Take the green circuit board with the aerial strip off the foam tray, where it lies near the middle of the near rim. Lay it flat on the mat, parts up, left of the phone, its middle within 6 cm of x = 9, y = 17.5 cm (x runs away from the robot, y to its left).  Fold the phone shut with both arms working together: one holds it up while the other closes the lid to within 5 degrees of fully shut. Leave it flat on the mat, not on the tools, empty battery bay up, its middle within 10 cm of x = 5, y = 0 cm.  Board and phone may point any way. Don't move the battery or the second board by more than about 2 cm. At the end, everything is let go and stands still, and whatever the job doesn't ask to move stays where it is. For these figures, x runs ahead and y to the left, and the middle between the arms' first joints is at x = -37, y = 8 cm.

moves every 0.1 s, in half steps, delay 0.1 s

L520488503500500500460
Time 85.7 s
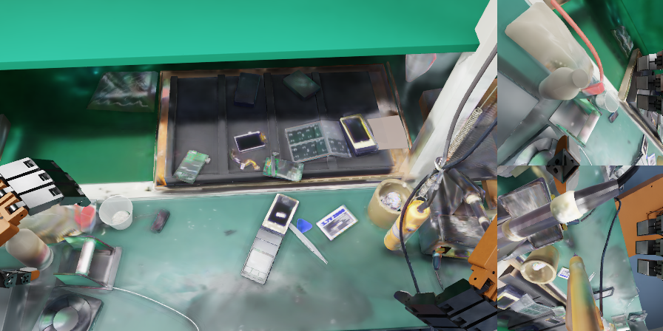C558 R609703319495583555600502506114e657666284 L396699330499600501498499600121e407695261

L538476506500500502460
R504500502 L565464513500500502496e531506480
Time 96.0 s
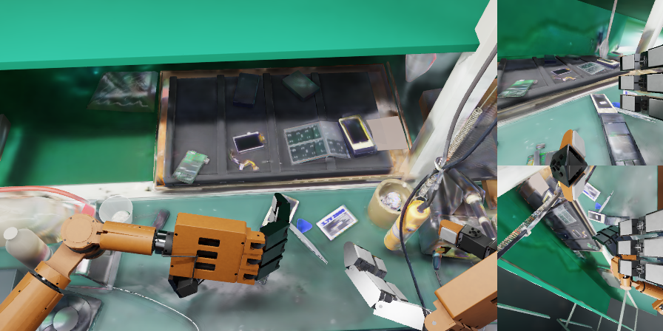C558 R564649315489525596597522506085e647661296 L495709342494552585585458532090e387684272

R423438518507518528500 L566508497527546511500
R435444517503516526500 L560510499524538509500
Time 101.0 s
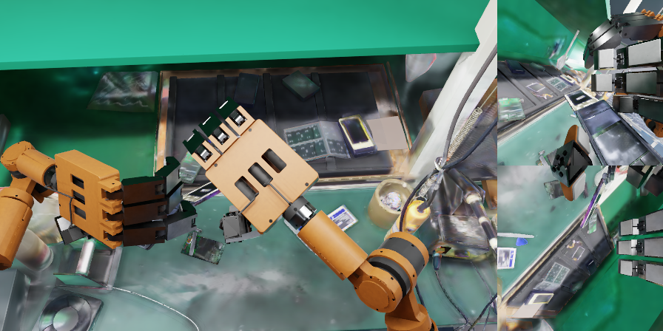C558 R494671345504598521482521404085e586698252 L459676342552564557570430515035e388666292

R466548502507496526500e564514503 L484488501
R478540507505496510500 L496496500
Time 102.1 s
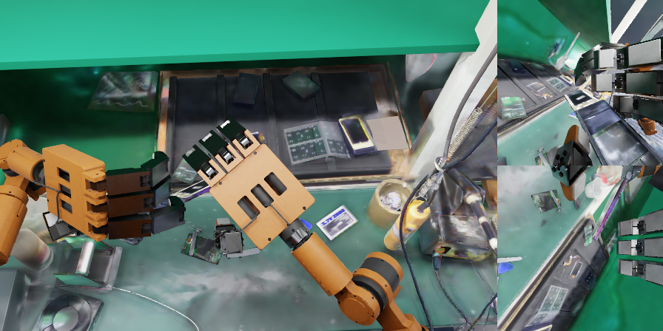C558 R491680342492597523484521404085e598700250 L457674342553565555569430516035e388665293

R512544469 L496498502
R510546464504504500500 L494498502504500500500
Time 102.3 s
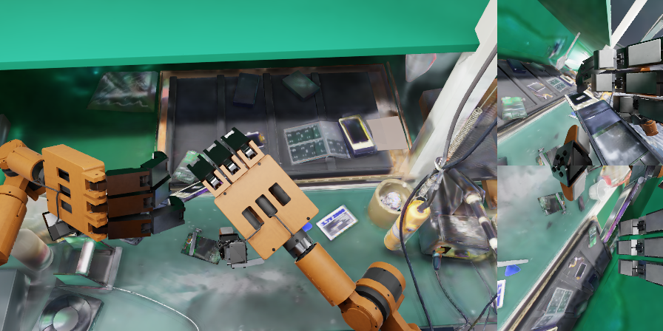C558 R492684339491597522483521404085e600701246 L457674342552565556570430516035e387665293

R502546454504504500500 L494496502
R495546446504504502500 L494496502504500500500
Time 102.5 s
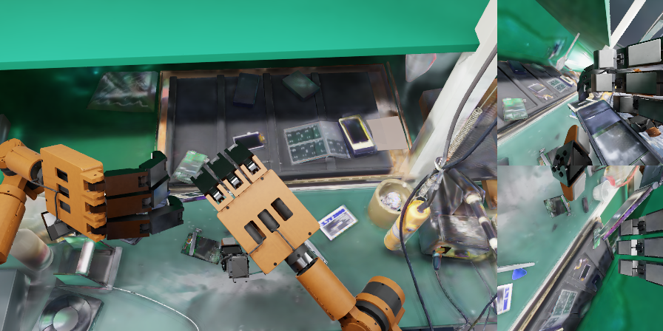C558 R492689334491597524482522404085e602701240 L456674342552564556570430515035e387665293

R488538449504504502500 L494496504
R484530455504504502500 L494498504504500500500e488486505
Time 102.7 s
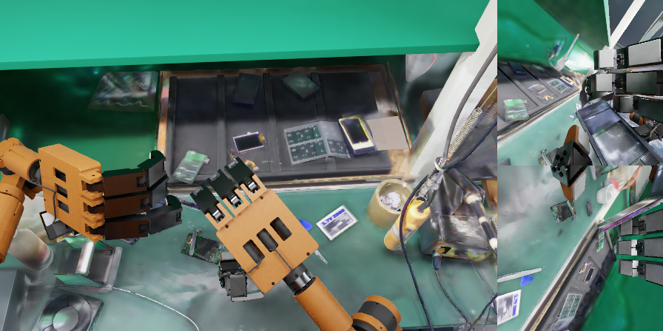C558 R492694329491596526480524405085e602701234 L455674342552563557570430514035e386664293

R478524457502504502500 L494496502e488486503
R476522459502504502500 L492496502504502500500
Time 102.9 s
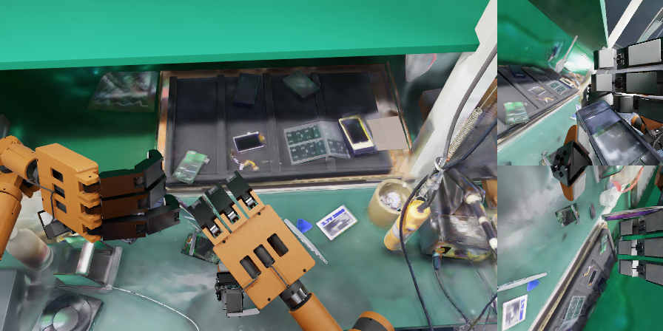C558 R490696325491596527478525406085e601701229 L455674342553562558570430513035e385663294

R468516456504504502500 L494496504
R462510456504504502500 L494496504504500500500
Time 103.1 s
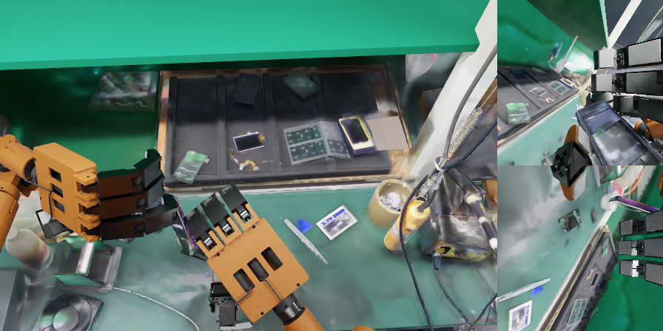C558 R486698320491595529476526407085e597700224 L454673343553561559570429511035e385662294

R456500456502504502500 L496496502
R454494460502502502500 L498496500502500498500
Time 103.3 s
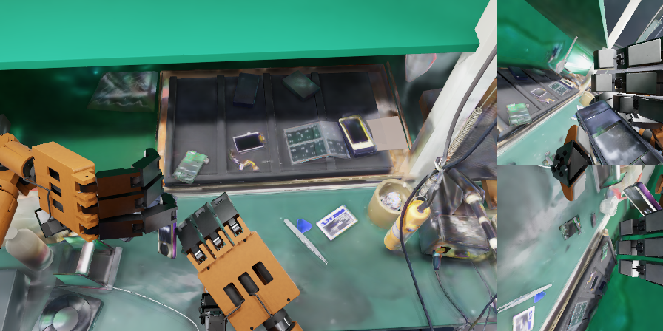C558 R481698315491595530475527407085e593698220 L453673343553561560570429511035e385662294

R454486466502502502500e463492486 L498496502
R455480474 L496496502
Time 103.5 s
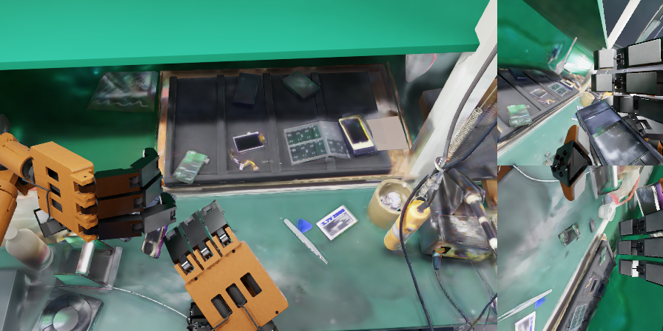C558 R478697313492595531474528408085e590698219 L453672343553560560569429510035e384662294

R455476480500502502500 L496498502502500500500e486494499
R461476486 L498498500e486494497
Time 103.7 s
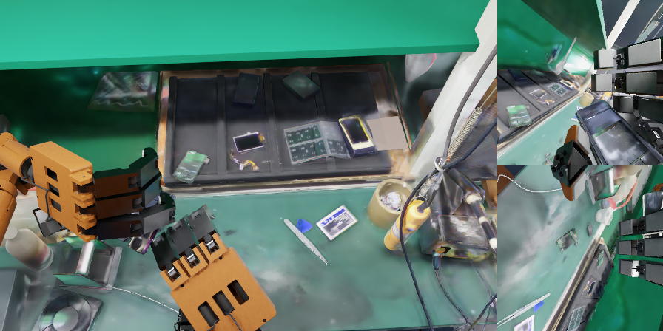C558 R473695310491595531473528408085e586697217 L453672343554559560569428509035e384661294

R470480493502502502500 L498498500502500500500
R478482497
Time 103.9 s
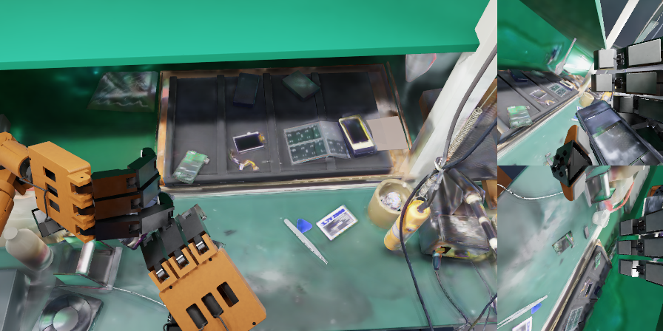C558 R470693310490594532472528408085e583695217 L452671343554559561569428510035e383661294

R484488497
R488490497
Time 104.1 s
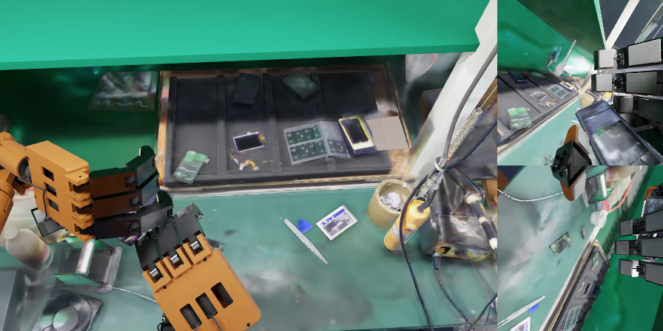C558 R469691310491594532472529408085e581695216 L452671343554558561568428509035e383661294

R494494500
hold
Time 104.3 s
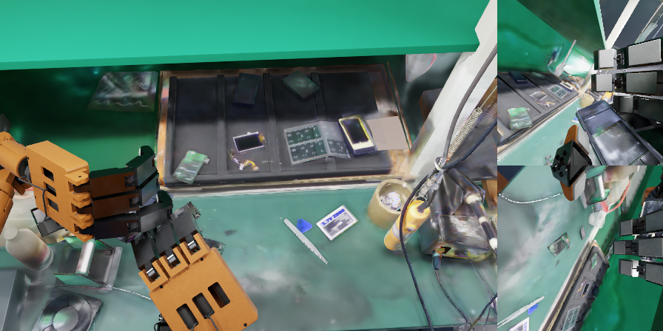C558 R468691310491594532472529408085e580695216 L452671343554559561568428509035e383661294

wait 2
R525510489500498502500 L504502500
R549520478498498504500 L508506498502498502500
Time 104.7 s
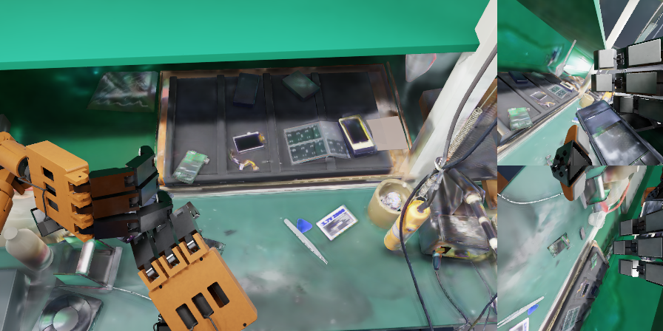C558 R471692308489594532473528408085e584695215 L453671344553559561569428509035e383661294

R591508480499498514500 L520516497504496506500
R623488486501498524500 L532524496505494510500
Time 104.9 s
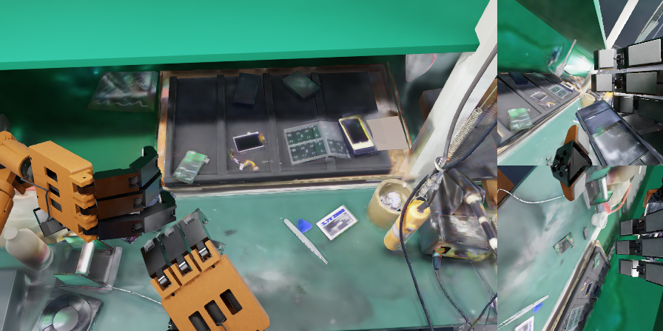C558 R477692306484594531473526407085e592697214 L455672343552558563570429509035e382662293

R632462497511504527500 L550538492507490516500
R624444504517512525500e604500501 L565550491509488520500
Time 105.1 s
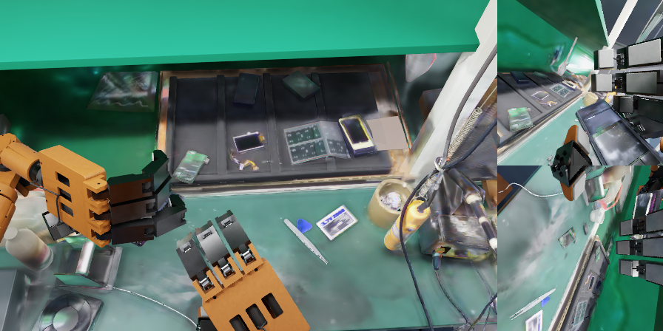C558 R491689306476591534469526409085e604698214 L460676343546559566573433510035e381665291

R616426510521518523500e576496498 L579562490513486525500
R610420511523522523500 L587566488515486527500
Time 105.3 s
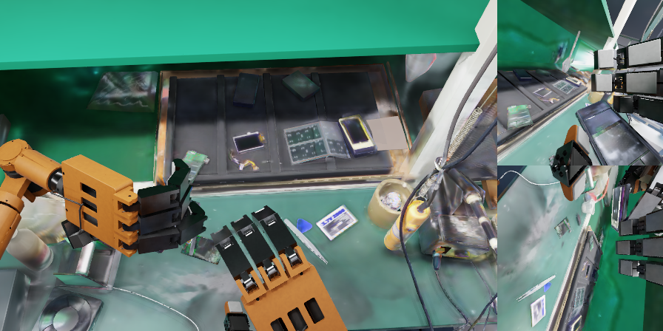C558 R503681306470586542461529413085e613697213 L468682342537560571579439510035e380668287

R605414513525526521500 L589568486513486529500
R603410513527528519500 L587566488513484529500
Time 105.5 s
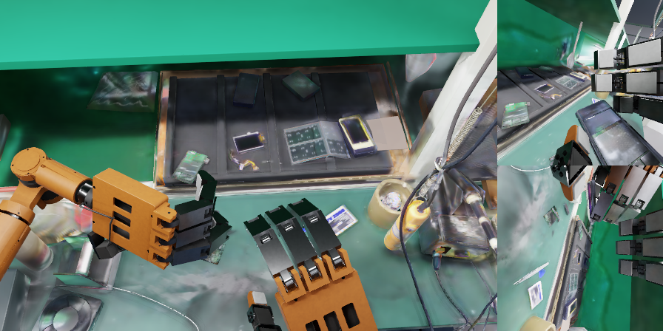C558 R514672308468579553450533420085e616696212 L477689341527561575584448512035e381671285

R587418512525528515500 L589566488515484529500e539532482
R574430510521526511500 L591566488515486529500e551530484
